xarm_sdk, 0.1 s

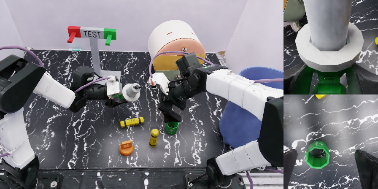R 243 -151 110, 21 55 -81, 97 -21 11, 86. L 324 5 97, 21 -96 -19, -87 -10 -47, 46. Camera -254 -10 708, 69 -6 -72, -2 -100 6
right.set_servo_cartesian([242.9, -151.5, 110.2, 172.3, -35.3, 82.1])
right.set_gripper_position(830)
left.set_servo_cartesian([323.7, 4.7, 96.8, -112.2, -59.1, -148.3])
left.set_gripper_position(446)

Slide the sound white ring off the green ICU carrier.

right.set_servo_cartesian([276.7, -88.0, 159.4, 151.7, -41.3, 110.7])
right.set_gripper_position(839)
left.set_servo_cartesian([325.4, 6.4, 96.9, -112.2, -59.2, -147.9])
left.set_gripper_position(342)
